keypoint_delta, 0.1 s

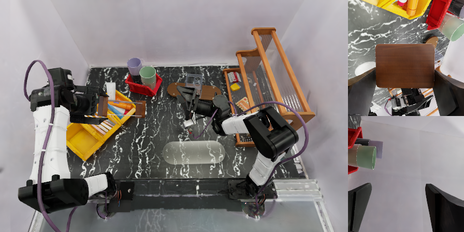R 6 637 488, -96 -7 27, 2 -98 -21, 84. L -292 589 396, 5 87 49, 8 -49 87, 79. Camera 849, -2 86 51, 100 2 0

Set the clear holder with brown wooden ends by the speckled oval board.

R494499505497505493496498485 L499512521545510464572468533
